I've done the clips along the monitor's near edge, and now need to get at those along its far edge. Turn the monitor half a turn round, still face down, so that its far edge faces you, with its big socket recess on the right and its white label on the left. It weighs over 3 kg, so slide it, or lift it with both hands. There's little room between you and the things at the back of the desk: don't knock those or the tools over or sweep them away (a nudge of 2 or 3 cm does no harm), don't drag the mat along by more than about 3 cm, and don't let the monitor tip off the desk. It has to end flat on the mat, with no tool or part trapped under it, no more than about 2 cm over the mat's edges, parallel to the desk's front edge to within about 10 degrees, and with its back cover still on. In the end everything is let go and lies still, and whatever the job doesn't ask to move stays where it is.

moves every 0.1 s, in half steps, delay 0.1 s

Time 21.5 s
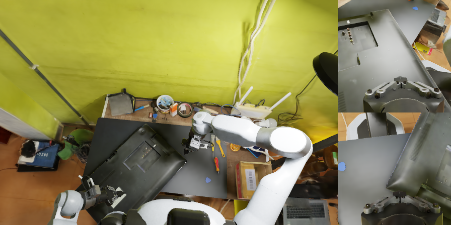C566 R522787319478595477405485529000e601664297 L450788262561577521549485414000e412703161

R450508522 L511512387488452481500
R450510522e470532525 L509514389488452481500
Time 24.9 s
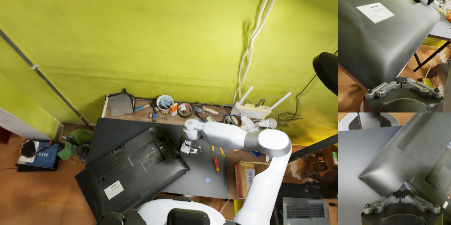C566 R515804316476594476406484529000e604690301 L437811232556563553582454468000e421684155

R525506468494498496500 L453494558507494507500
R524506470496498496500 L457494560506496505500
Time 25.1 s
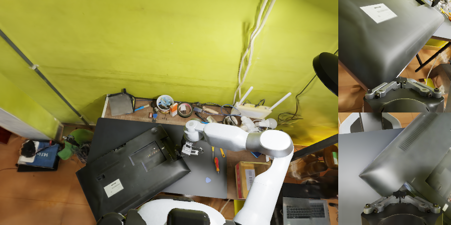C566 R517805313477594474405484529000e605689301 L434811234555564553583455468000e420685155

R520504474 L459492562508496505500
R516502477496498498500 L463492563508496505500e496530500
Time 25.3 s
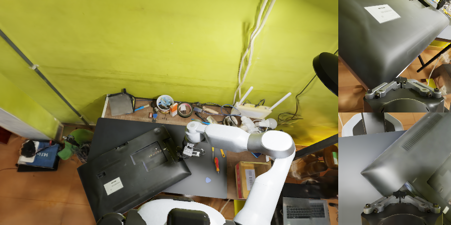C566 R519805311478594474405485529000e606689300 L431811237555564554584455468000e419687156

R512502479 L465490563508496503500e498532500
R511500483 L465490565510498505500
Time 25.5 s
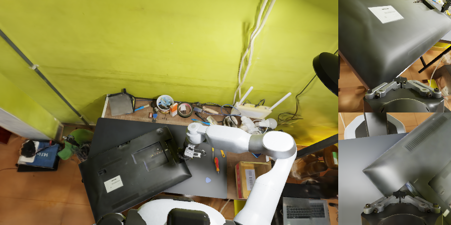C566 R520805309478594472405486528000e607689299 L428811240554565554584456469000e419689156

R509500483498498500500 L467488567510498505500
R509500483 L471488567508496503500
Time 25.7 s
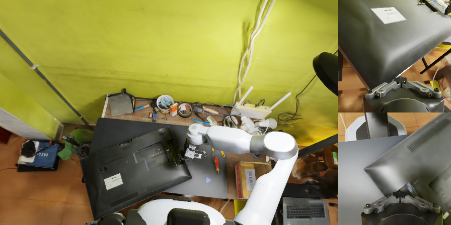C566 R521805308478593472405486528000e608689299 L426811243554565554584457468000e417690157

R509500483496498498500 L471486567510496503500
R509500483 L473486566510498503500
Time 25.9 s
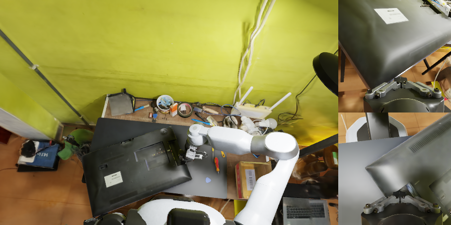C566 R522805307478593471405487528000e609689299 L424811247553565555585458468000e416692158

R507500483 L475486566508498503500
R507500483496500500500 L479484564508498501500
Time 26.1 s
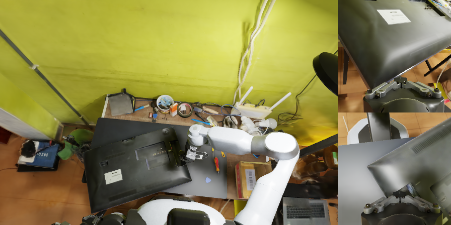C566 R523805306479593470405487528000e609689298 L422811250552565555585458469000e414693159

R505500484 L479484566510498501500
R505500486 L481482568510498503500
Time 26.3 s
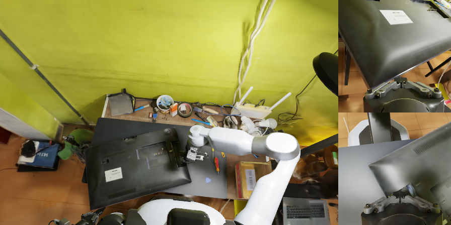C566 R523805305478593470405487528000e610689298 L420811254552565555585458469000e412694160

R505500484 L483482566510498503500
R505500484496498498500 L485482565510500501500
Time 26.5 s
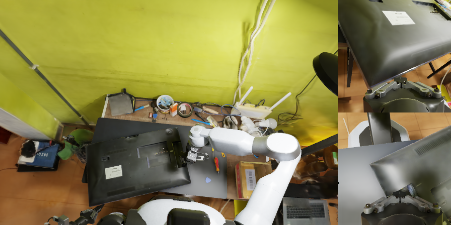C566 R523805304478593470405487528000e610689298 L418811257551566556586460469000e411696161

R503500484 L487480567510500499500
R503500482 L489480567510500501500
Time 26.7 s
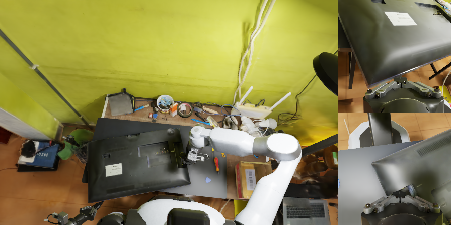C566 R524805303479593469405488528000e610689298 L416811261551565556586460469000e409697162

R503500482496498500500 L489480565510500501500
R502500480 L491478565510500499500
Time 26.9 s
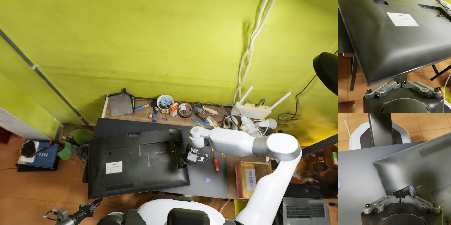C566 R524805302479592468405488528000e610689298 L415811264550565557587461469000e407699164

R500500480 L493478567510500499500
R500500480496500498500 L495476567510500499500
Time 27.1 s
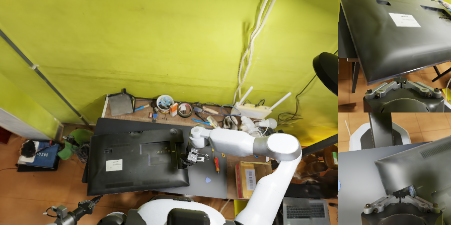C566 R524805302479592468405488528000e611689297 L413811268550565557587461469000e405700165

R500500478494498498500 L495476565510500499500
R500500478494498500500 L497474564510502499500
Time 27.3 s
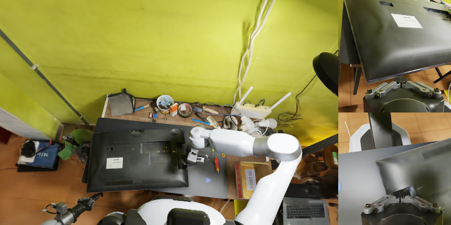C566 R524805301479592467405488528000e611689297 L412811272549565558587462469000e404702167

R498500478 L499474564510502499500
R498500478 L499474566510500499500e489528515
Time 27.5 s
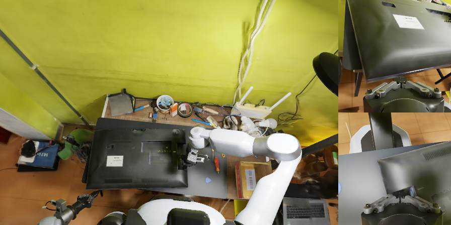C566 R523805300479592467405488528000e611689297 L411810275549565558587462469000e402703168

R498502476494498498500 L501474566510500499500e489528515
R498502476494498498500 L503474560510502499500
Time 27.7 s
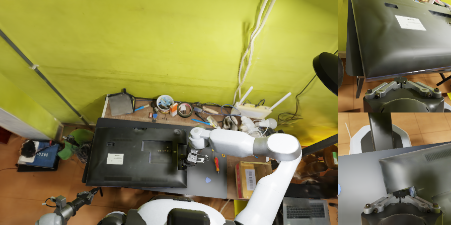C566 R523805299479592466405488528000e610689298 L410810279548565558588463469000e401705170

R496502480 L506474554508502499500
R497500490 L506482524508502497500
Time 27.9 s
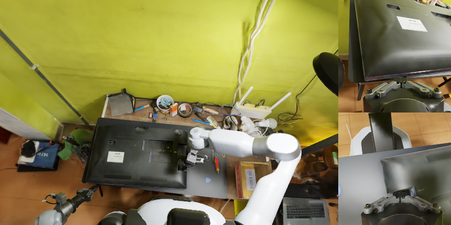C566 R523805299479592466405489528000e610689298 L409810282548566558588463469000e400706171

R500500498 L506488498510502497500
L505492494508502497500
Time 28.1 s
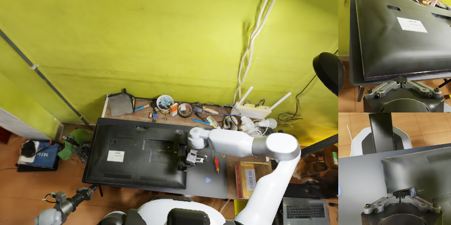C566 R523805299479591465405489528000e610689298 L409809282549563560587464467000e400706170

L502498496
hold
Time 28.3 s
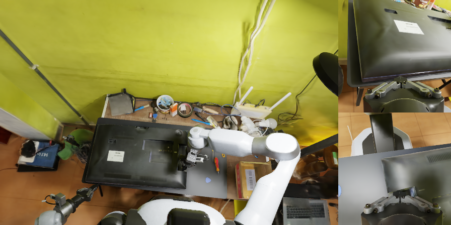C566 R523805299480591465405489528000e610689298 L410808282550562561587464466000e401706170

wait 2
R500486506 L501492486
R501470512 L500484472
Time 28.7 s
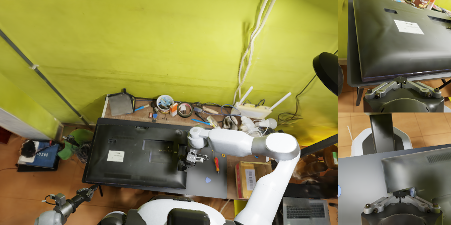C566 R523804299480591464405490528000e609689298 L410808281550562561587463466000e402706169

R507444517 L501462464
R516428521 L501442462
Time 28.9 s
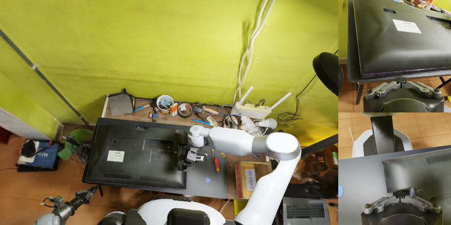C566 R524799300480591463404490528000e610686297 L409805277550562560587463467000e404702167

R524422518502500502530 L500430470500500500530
R527424512502500502530 L498426478500500500530
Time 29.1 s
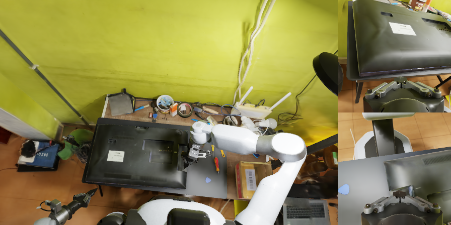C566 R526791301480591463404490528006e613682295 L409798273550562560587463467006e407697164

R531424510502500500540 L501422484500500502540
R531424508502500500540 L501422484500500502540
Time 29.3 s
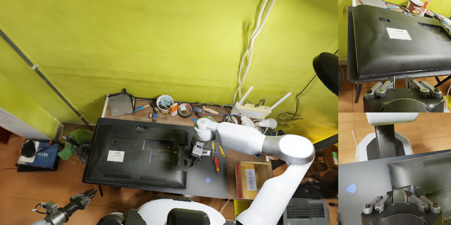C566 R530784302480591463404490528034e616678292 L409790272549563561587463467034e410692162

R525438508502500502540 L501438488500502500540
R519454507502500502540e510454477 L499456492500502500540e531498481
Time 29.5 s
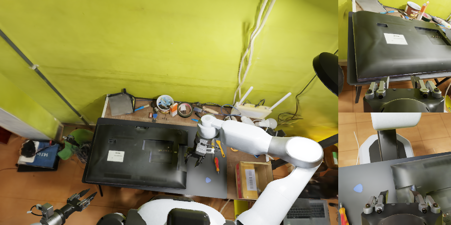C566 R532777302479591463404490528063e618674289 L409784270550562560587463467064e412689160

R508476503502500500527e499464490 L500476498500500500525e523512484
R504492504502500498514 L500490504502498502512
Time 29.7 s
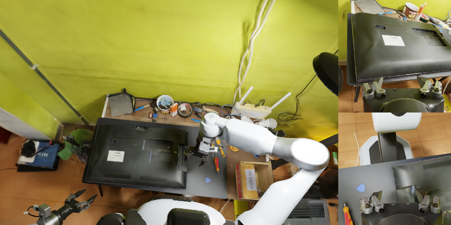C566 R534774303479591464405489528086e619671288 L409781269550563560587463467087e414688159

L502498504
hold
